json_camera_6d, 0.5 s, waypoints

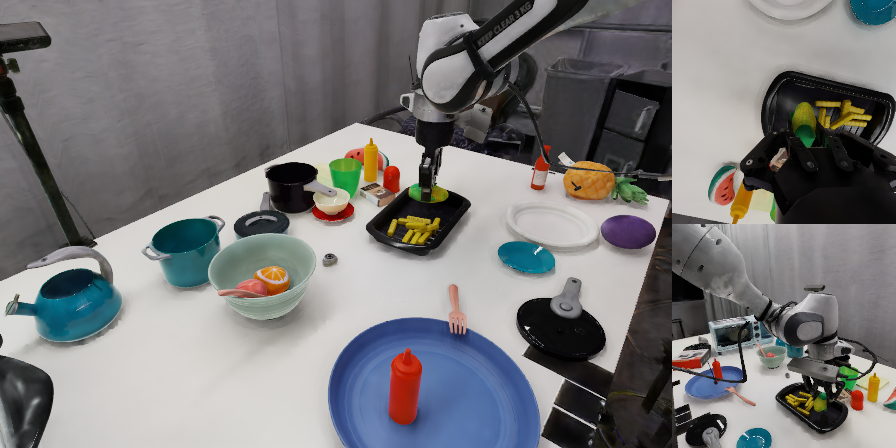R 201 -69 906, 4 84 54, -37 51 -78, 42. Camera 487, -3 -84 -53
{"arm": {"position": [0.201, -0.069, 0.906], "rotation": [0.928, 0.172, -0.330, -0.370, 0.511, -0.776], "gripper": 0.042}}

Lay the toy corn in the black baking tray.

{"arm": {"position": [0.200, -0.050, 0.918], "rotation": [0.897, 0.232, -0.375, -0.441, 0.490, -0.752], "gripper": 0.002}}
